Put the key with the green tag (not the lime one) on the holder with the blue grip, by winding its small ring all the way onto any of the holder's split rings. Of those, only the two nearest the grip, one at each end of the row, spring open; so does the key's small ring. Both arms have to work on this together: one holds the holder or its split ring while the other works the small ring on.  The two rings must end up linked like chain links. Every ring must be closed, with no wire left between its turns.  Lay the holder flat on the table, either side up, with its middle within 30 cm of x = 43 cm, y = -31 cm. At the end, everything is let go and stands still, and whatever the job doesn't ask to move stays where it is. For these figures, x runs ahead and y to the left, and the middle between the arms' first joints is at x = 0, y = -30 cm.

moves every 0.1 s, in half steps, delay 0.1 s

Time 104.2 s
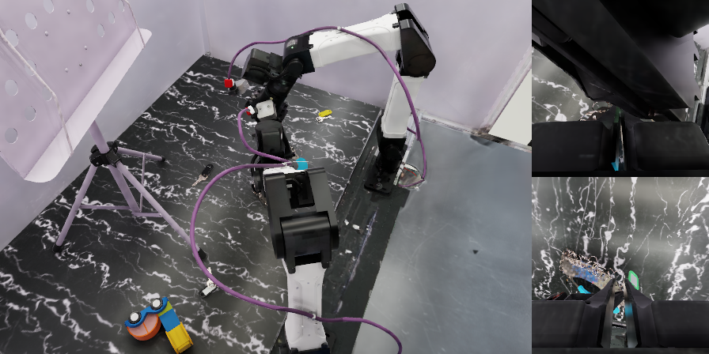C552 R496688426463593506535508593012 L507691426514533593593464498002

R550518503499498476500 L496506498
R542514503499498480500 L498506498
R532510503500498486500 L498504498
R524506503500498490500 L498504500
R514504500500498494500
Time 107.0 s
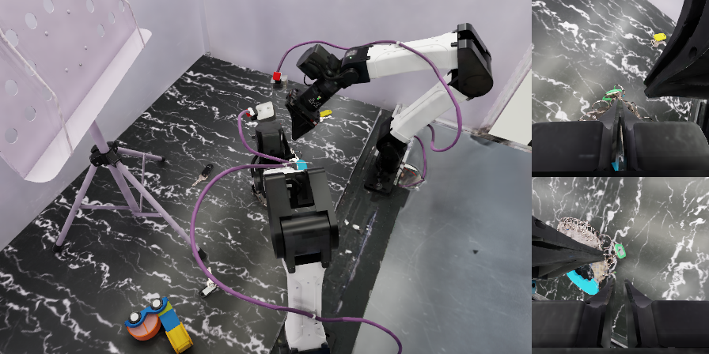C552 R513689429435576490514524596012 L507692426514534593593464499002

R478484495502494516500
R480486497502496514500 L500496502
R484488498502496512500
R488490498502498508500
R492492498502498506500
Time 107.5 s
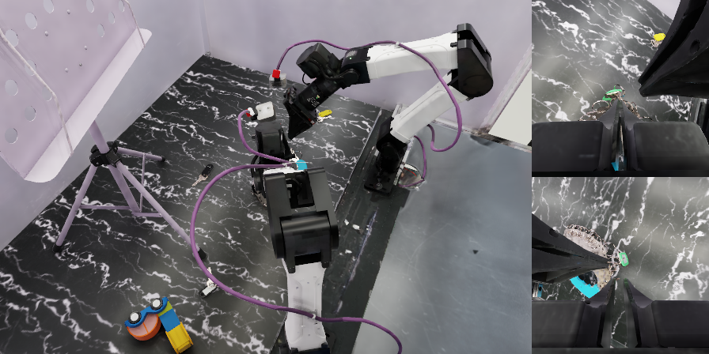C552 R510687428431571489510525596012 L507692426514534593593464499002

R496496498
hold
R502502498
R502502498
hold
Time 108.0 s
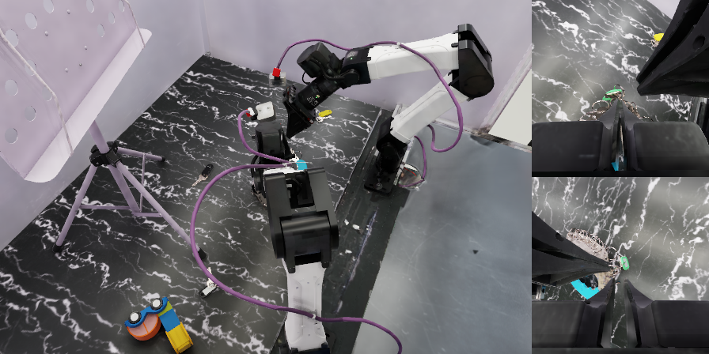C552 R509686428429570489508524597012 L507692426514534593593464499002

hold
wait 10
R504498502 L502500498500502510500
R506494502 L502500498499506520500
R506490504496500496500 L504500498501508530500
R506486504494500496500 L506498498501510536500
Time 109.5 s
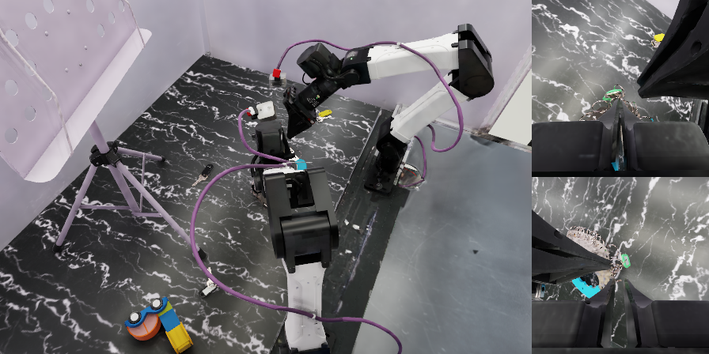C552 R510687428430570488509525597012 L507692426514534593594466499002

R502484508488498492500 L510498498501510540500
R494480508484498490500 L508496496501510542500
R488482510478496483500 L506496496501510542500
R490488506475494479500 L504494494501510542500
R494490502471494477500 L504494494501510542500
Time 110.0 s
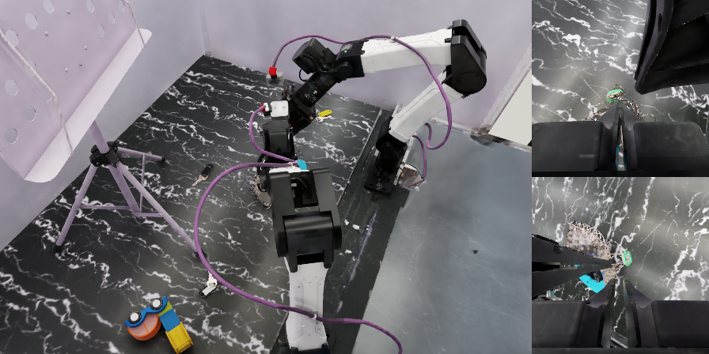C552 R510686429436575483510531595012 L508692427512535593599487492002

R496492500469494475500 L504494492501510542500
R498492498467492475500 L506494492501510542500
R498490498465492473500 L506494490501510544500
R500492498465492473500 L504494490501510544500
R502490496463494473500 L504494488503510544500
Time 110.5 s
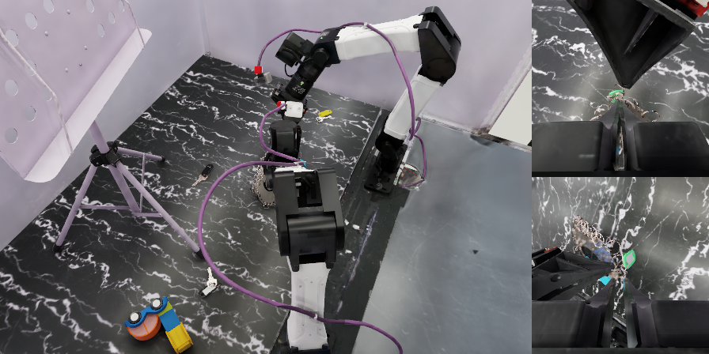C552 R508687430448580470514543589012 L509692427510536593599506487002

R504492496463494473500 L502494488503510542500
R504490496463494471500 L502496486503510542500
R504492496463494471500 L504496486503510542500
R506492494461494471500 L506498484501510542500
R510494494461494471500 L506498484501510542500
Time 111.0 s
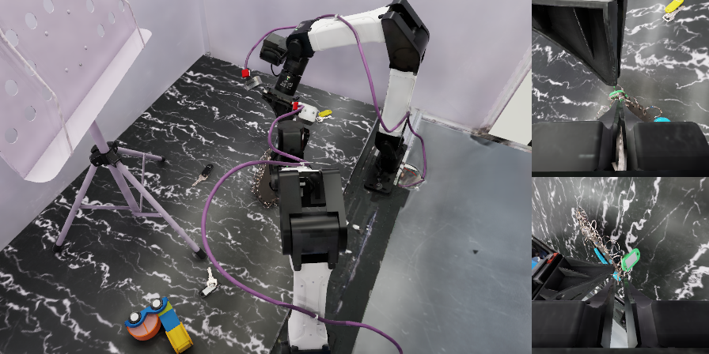C552 R506688432465581453520556580012 L509692428508536593594529480002

R510492494461496469500 L504498484503510544500
R510492494461496469500 L502498484503510544500
R510490494459496469500 L502500484503510544500
R510490494459496469500 L500498486501506532500
R512488496459498469500 L500498486501504522500
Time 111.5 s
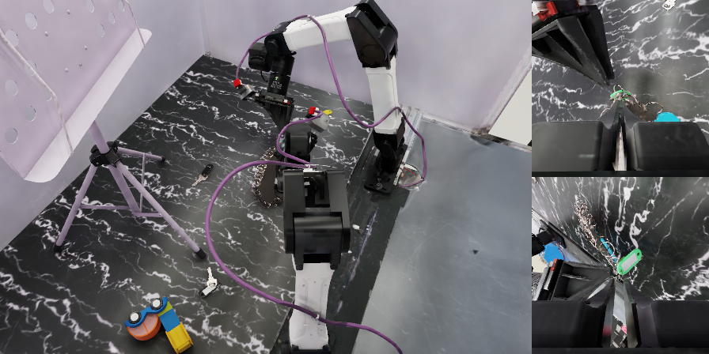C552 R506690433481576438528565571012 L510692427506537593584549475002

R512486494461498471500 L500500486500502514500
R512482492465500473500 L500500486500502510500
R510480488469502477500 L500502484498500508500
R510478488472502481500 L502504484498500506500
R508478488478504487500 L502502486
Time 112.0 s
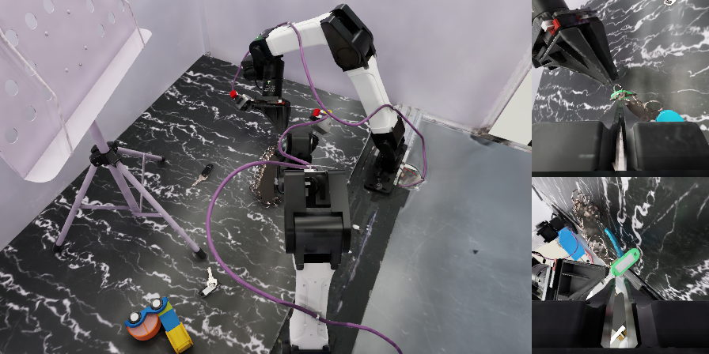C552 R506693433493568427536570562012 L510692427505536593580554474002

R506480488482504490500 L502496490
R504482490486504492500 L500488496
R504482492488506494500 L500488498
R504482494488506494500 L500494500
R504482494488506494500
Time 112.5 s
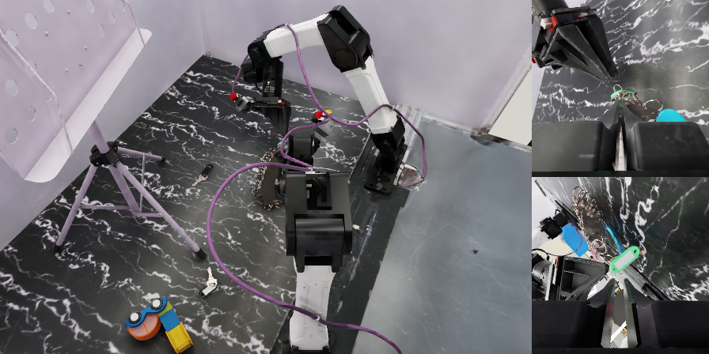C552 R506692432495566425537571560012 L510692426504537593579556474002

R504482494488506494500 L500506500
R504484494488506494500 L500506500
R504484494488504494500 L500506500
R502490496492504494500 L500506500
R502494500494502496500 L500506500
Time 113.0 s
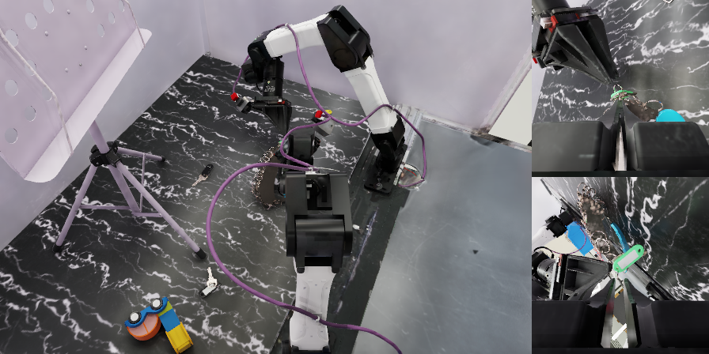C552 R507691431495563422539573556012 L510691426504536593579556475002

L500506500
L500506500
L500506500
L500506500
L500504500
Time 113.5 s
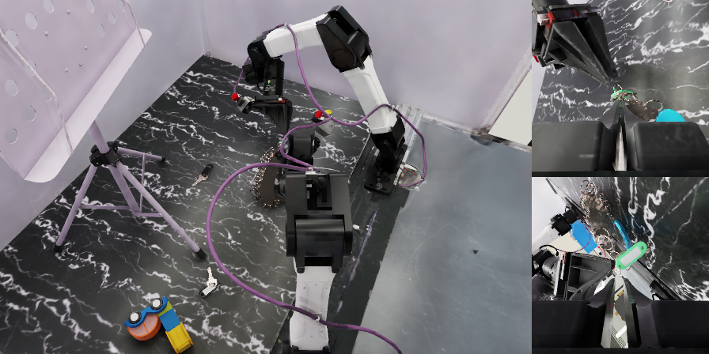C552 R507690431495561421541573554012 L510691426504536593579556475002

L500504500
R500504498 L500504500
R502504496500496498500
R504506494498496498500
R506506492496496498500
R506506490
R506506488
R506506486
R506510482
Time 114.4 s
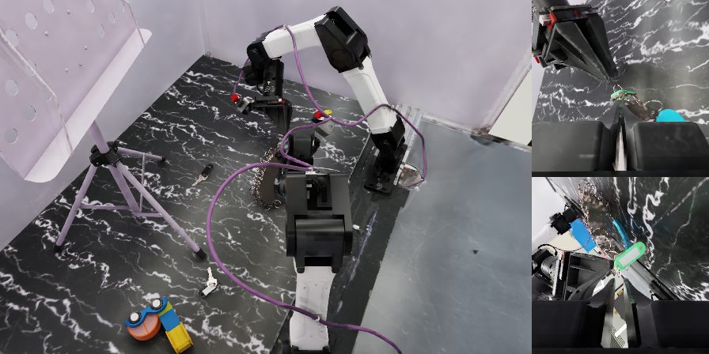C552 R507691431496560420540574554012 L510691425504537593579556474002

R506510482
R506510484
R502508488
R502506490
R502506490
R502506490
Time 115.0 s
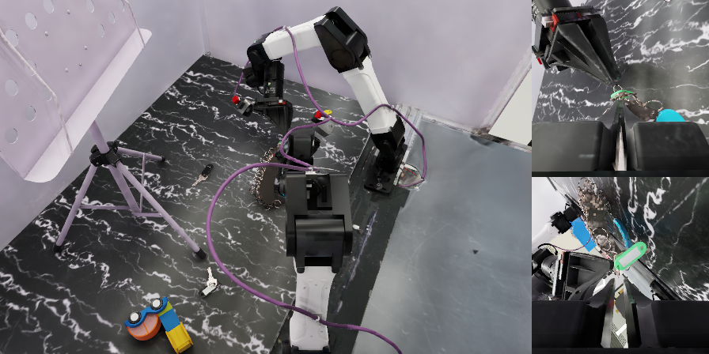C552 R508691431497559420541574553012 L510691425504537593579556474002

R502506490
R500502494
hold
R498496500
R498494500
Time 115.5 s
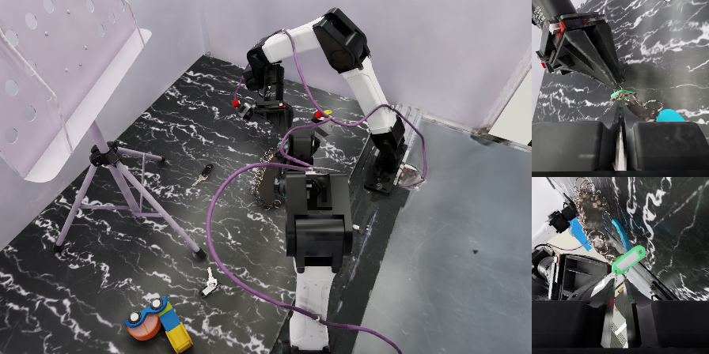C552 R508692429498559419541574553012 L510691425504537593579556474002

R500494500
R500494500
R500494500
R500494500
R500496500
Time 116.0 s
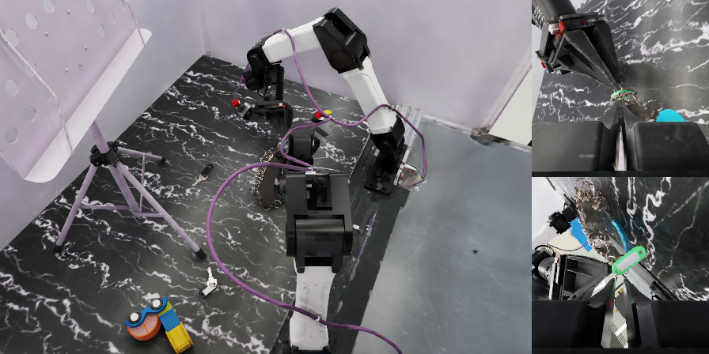C552 R508692429497559419541574553012 L510691425504537593579556474002

hold
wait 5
R500500498
R502500498500500498495
R502500496500500498495
hold
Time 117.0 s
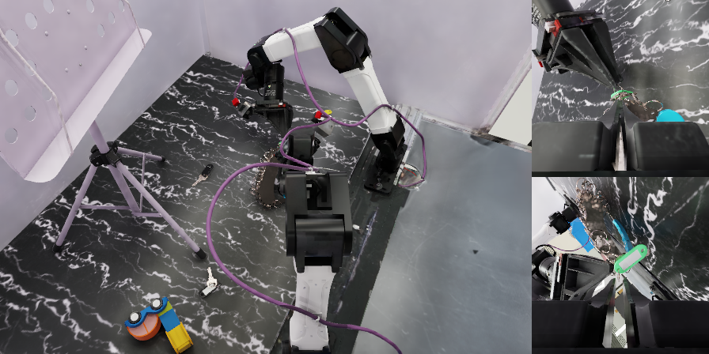C552 R508692429497560420541574553011 L510692425504537593579556474002

hold
hold
hold
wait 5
R500502500500498500495
R498502500500498500495
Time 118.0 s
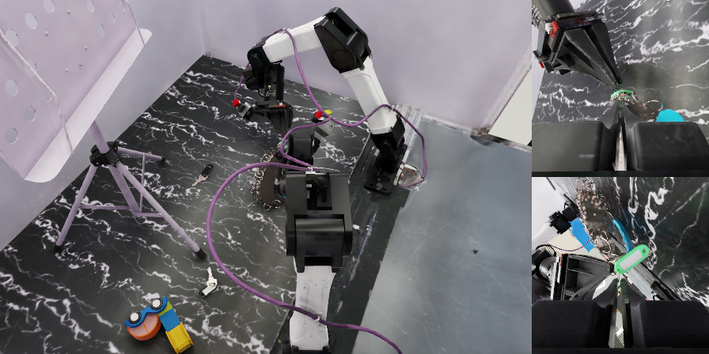C552 R508692429497559420541574553004 L510692425504537593579556474002

hold
hold
hold
hold
hold
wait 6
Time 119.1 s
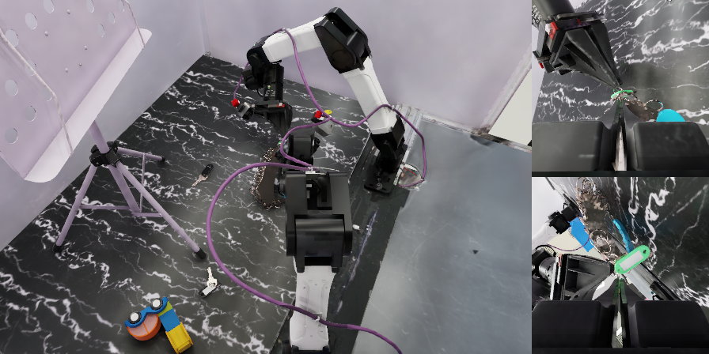C552 R508692429498560420541574554002 L510691426504537593579556475002

hold
R502500500510498502499
R504500500520494507499
R504498498530490511499
R506496500538488513499
R506496502542488515499
R508496502540490513499
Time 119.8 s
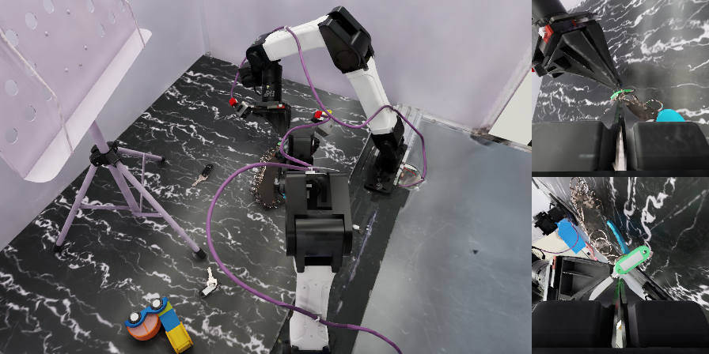C552 R508692428500568427533569564002 L510692425503537593579556475002

R508496500540492513499
R510498500540494513499
R510498500540494513499
R508498500540494513499
R508498500538494511499
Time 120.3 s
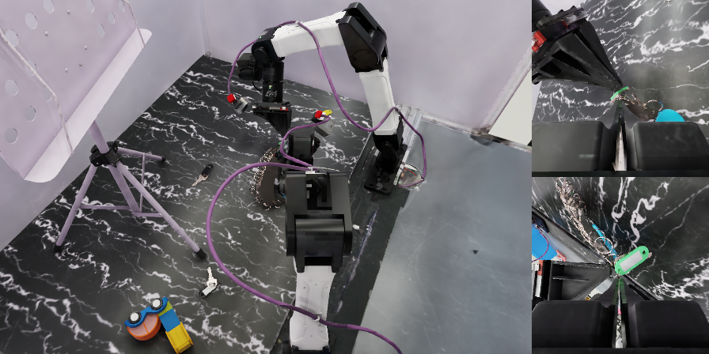C552 R508691427498583444521555581002 L510691426504537593579556474002

R508498500538494511499
R510498500538494513499
R510498498538494513499
R510500498538494513499
R510500498538494513499
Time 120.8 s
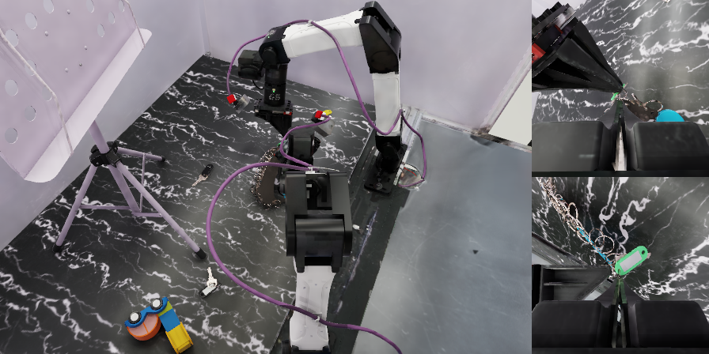C552 R509691427495592461511539591002 L510691426505537593579556474002

R512502498528498509499 L500500500500500502500
R516506498518502504499 L500502500502500504500
R520508499508506498499 L500502500502500506500
R522510499504506496499 L498502500502500508500
R520510499502506496499 L496500500502500508500
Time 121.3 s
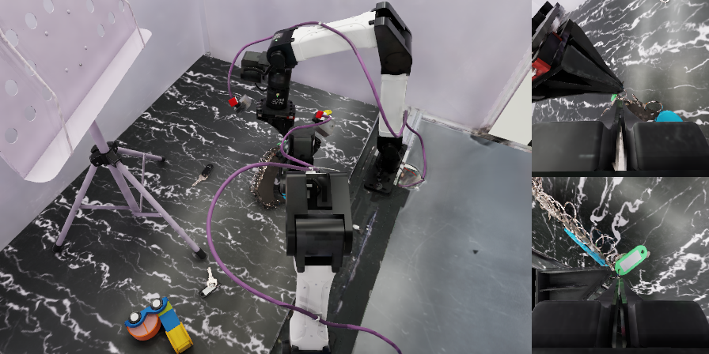C552 R510691426492597475504525597002 L511692426505537593579555473002

R518508498502506498499 L494498500502500508500
R516506498502506498499 L492498500502500508500
R516506498502506498499 L494496500502500506500
R516504498502506498499 L494496500502500506500
R516504498502506498499 L496496500
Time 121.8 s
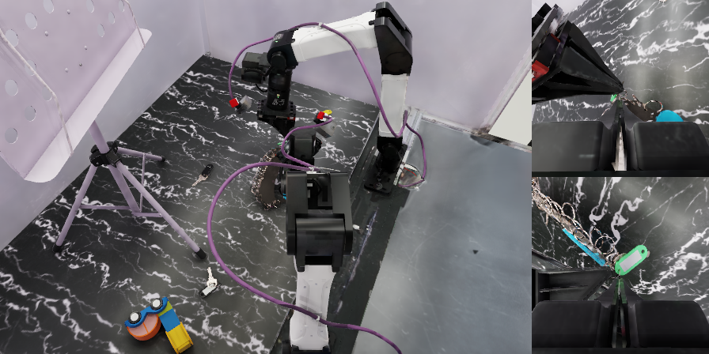C552 R510692426492597475504525597002 L512692426506538593578557472002

R514504500 L496496500
R510504500 L494494500
R508502500 L492494500
R508502500 L492494500
L494494500
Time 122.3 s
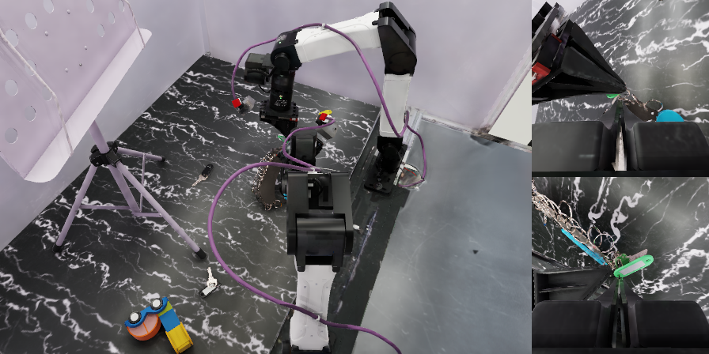C552 R512692426492597476507524597002 L512693425506538592576558471002

L494494500
L494494502
L494494502
L494494502
L494494502
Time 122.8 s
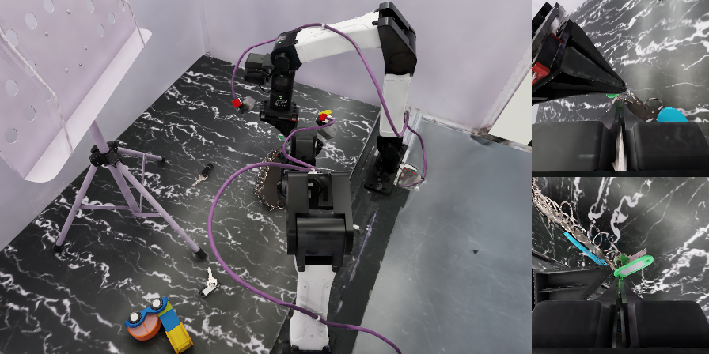C552 R512692426492597476507524597002 L512693425506538592576558471002

R502502500500498494499 L496496500502500506500
R504504500500496490499 L496496500504502512500
R504504500500496486499 L498496500503502520500
R504506498498494482499 L498498500503504526500
R502510498499494480499 L500500500503506528500
R504512498499494478499 L502500500503506530500
R506512498499494478499 L504500502503506532500
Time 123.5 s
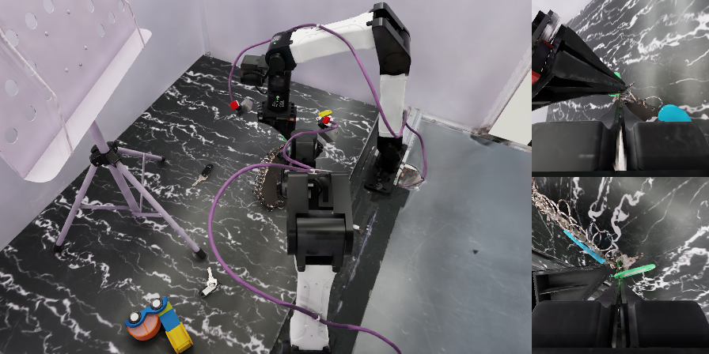C552 R511692426497597476507524597002 L511693425505537593570565470002

R506512500499494480499 L506500502505506536500
R508512500498494482499 L506498504505508536500
R506512498498494482499 L506498504505508538500
R504514498498492484499 L504496504505508538500
R502514498498492482499 L504496504507506538500
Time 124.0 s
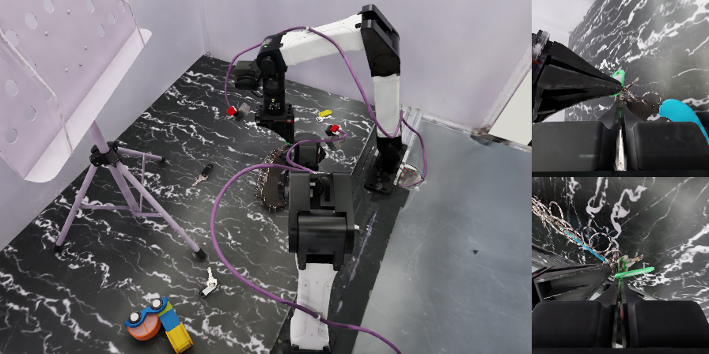C552 R512693425505597476508524597002 L512694425504537593557575467002

R504512498498492486499 L504494504507504530500
R504510500498494490499 L504490506505502520500
R504506500498496492499 L504488506506502514500
R504506500498496494499 L502488506506500510500
R504506500498496494499 L502488506506500508500
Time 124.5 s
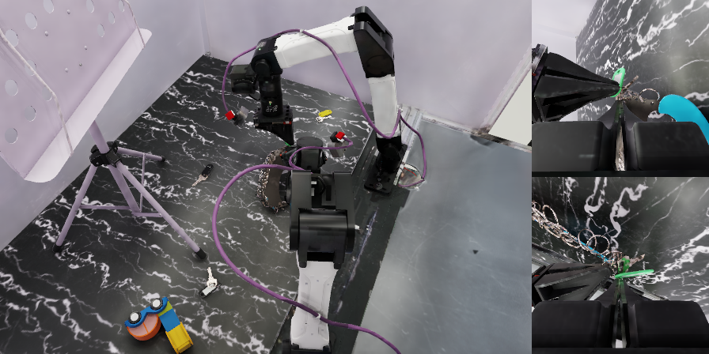C552 R512694425510596476508524597002 L512694424503537593547581466002

R504506500498496494499 L502488506506500506500
R502506500 L502488506506500506500
R502504500 L502486504506498504500
L500486504506498502500
L498484504
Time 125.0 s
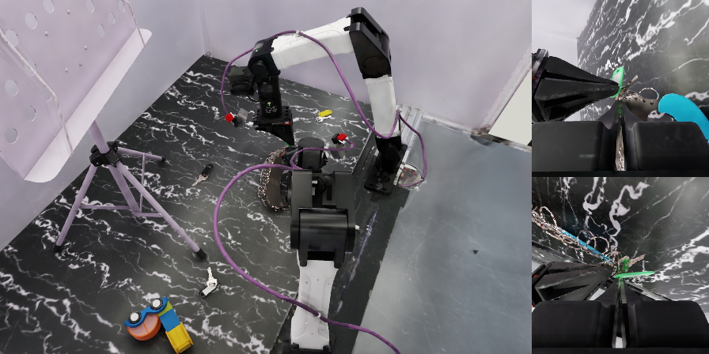C552 R512695425513596475507524597002 L513695425502537593544583466002

L496486504
L496486504
L496486504
L496486504
L498486504
L498486504
L498488504
L498488504
L498488504
L498488504
R496498500500500502514 L498488504
R496496500500500502507 L498488504
R494488504500500502506 L498488504
R484480508 L516510498494508498500
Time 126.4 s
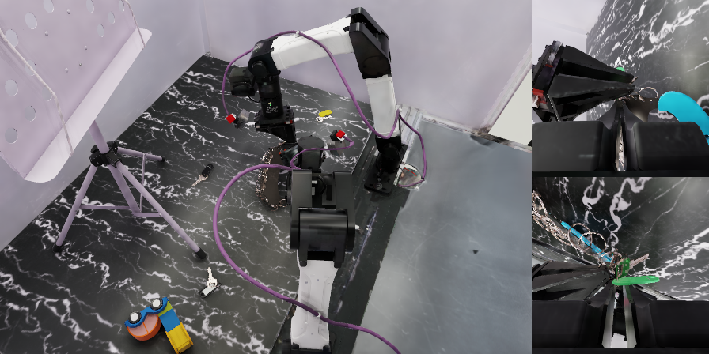C552 R514695425515596475507524597011 L510692425497533595545585472002

R478474511502502508500 L530526495486514498500
R472468513502504512500 L530530495484514498500
R472466513502510518500 L524532493482510488500
R472468513499514524500 L522532493483506478500
R476470513499522532500 L520532493483504470500
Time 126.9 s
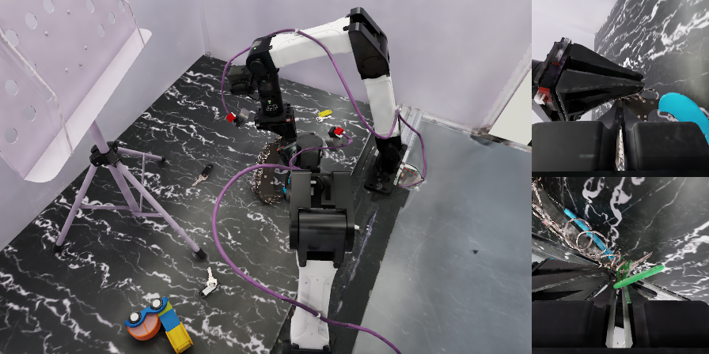C552 R514692425518595475507524597008 L509688426496528596545586477002

R476468509497528540500 L516530490483500462500
R476466507497536548500 L510532490481498460500
R472466507497540552500 L506534486481496458500
R466472507497542552500 L502540486479494457500
R464474507495542552500 L498546482477492457500
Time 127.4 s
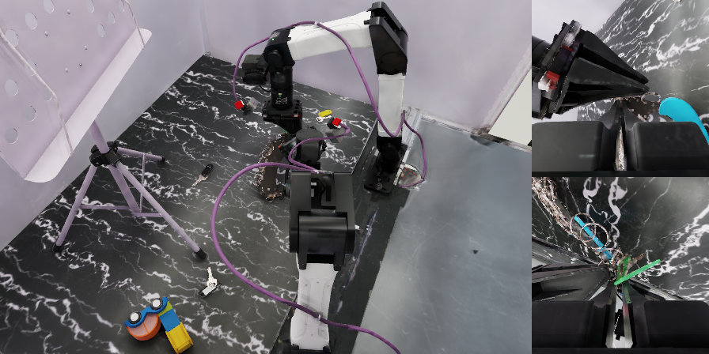C552 R517690426504596473517526595008 L511686428501527596559577477002

R460474507495542554500 L496548482475492457500
R458474507495542554500 L498548482475492457500
R456472509497542556500 L498546482477492455500
R454470509497542556500 L498546482477492455500
R452472511497542556500 L500546482477494465500
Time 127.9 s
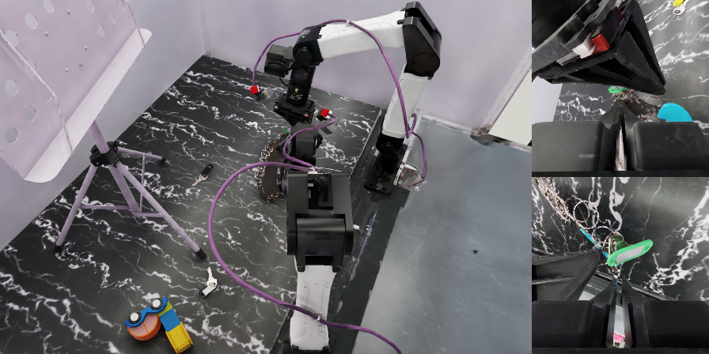C552 R519690426481594473532532589008 L510686428503528596575563479002

R450472511497540556500 L503546480479496475500
R448470513497540558500 L505546480478498483500
R448468515497540558500 L503546480480500489500
R448466515497540558500 L503546480480500491500
R448462517497540558500 L503544480480500491500
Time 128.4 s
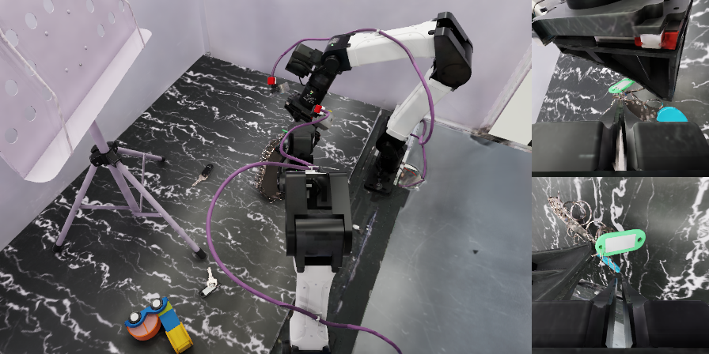C552 R520691425459589478543540581008 L510686428504529596581555480002

R448462517497536556500 L501544480480500493500
R448460519499534554500 L498538482482500496500
R444458519499528548500 L498530486486498498500
R444458519501522542500 L498522490492500500500
R445456521503516536500 L500512494
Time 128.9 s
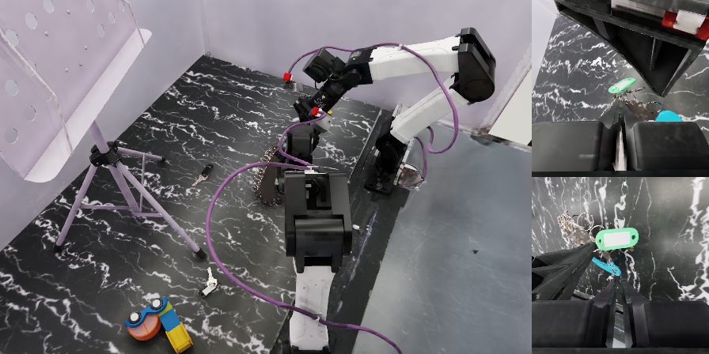C552 R520692425443581485549548572008 L511690426505535593583551476002

R451458521503512532500 L500506498
R457458521505510528500 L500504498
R461460521505508526500 L500504498
R463460519505508526500 L500504498
R465464519505506524500 L500504498
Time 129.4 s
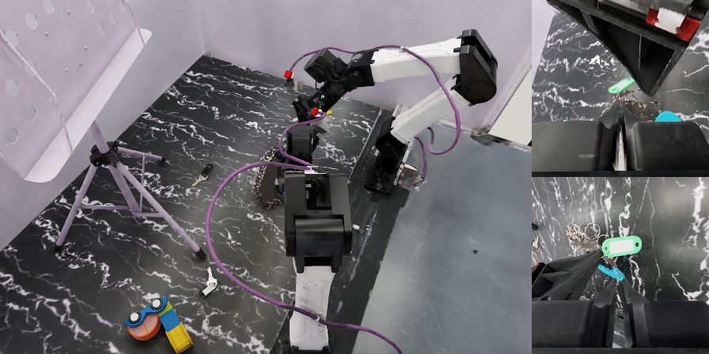C552 R517691426438577487550552569008 L511691426505537593583550475002

R472472513505504520500 L500504498
R478482511504502514500
R486490506502500508500
R492496502
L500496502
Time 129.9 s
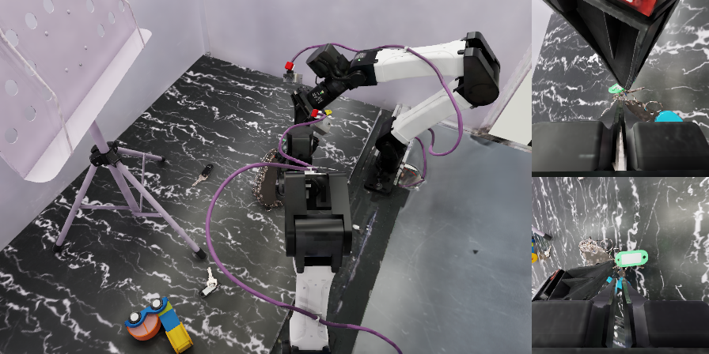C552 R513687428430571490547555569008 L511692425505537593583550475002

L500496502
R502502498 L500496502
R504504496 L500496502
R504504496 L500496502
R504504498 L500496502
R504504498
R502504498
